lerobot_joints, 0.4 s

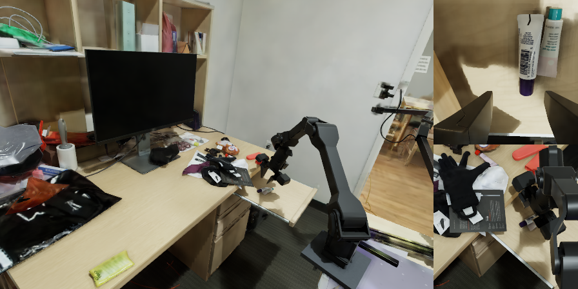R joints -37 145 102 -35 -13 59, 424 -274 0, 29 6 -96, -95 10 -28, 37. Camera -72 600 591, 63 -65 -41, -68 -73 11
{"j1.pos": -37.3, "j2.pos": 145.1, "j3.pos": 102.0, "j4.pos": -35.2, "j5.pos": -12.6, "j6.pos": 59.2, "grip.pos": 43}

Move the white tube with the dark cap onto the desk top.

{"j1.pos": -36.1, "j2.pos": 146.4, "j3.pos": 99.0, "j4.pos": -30.8, "j5.pos": -12.5, "j6.pos": 59.9, "grip.pos": 44}
